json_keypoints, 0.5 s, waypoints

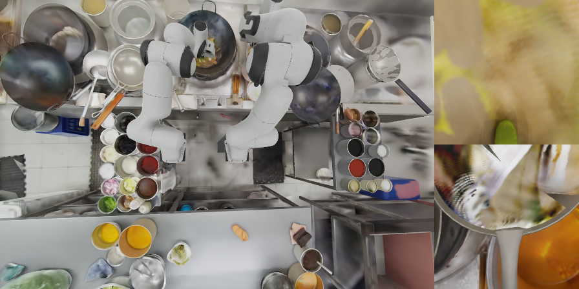R 612 -303 240, 5 0 -100, -2 -100 0, 11. L 671 36 31, 10 1 -100, -21 -98 -3, 26. Camera -89 -3 1053, 7 -8 -99, 0 -100 8
{"right": {"points": [606.0, -302.6, 359.4, 612.0, -287.6, 239.5, 611.4, -318.5, 239.6]}, "left": {"points": [658.9, 34.3, 150.6, 665.8, 13.5, 30.4, 675.4, 58.2, 32.0]}}

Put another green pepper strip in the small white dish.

{"right": {"points": [606.2, -302.4, 359.3, 612.0, -292.9, 239.4, 611.6, -312.9, 239.4]}, "left": {"points": [660.8, 35.1, 149.8, 668.8, 13.8, 29.8, 678.3, 58.4, 31.2]}}
